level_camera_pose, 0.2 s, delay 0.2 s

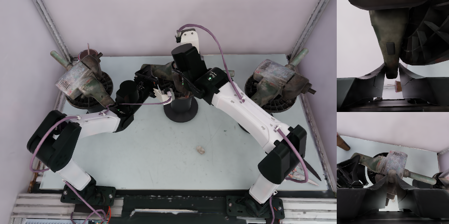R 43 645 571, -5 45 89, 99 -10 10, 24. L -98 729 632, 53 6 85, 11 98 -14, 39. Camera 967, -3 85 52, 100 4 0
R511661393495545589599490510024 L475682408553506585511598486039

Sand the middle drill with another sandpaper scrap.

R510665397498549587599486510000 L475682408553506585511598486000
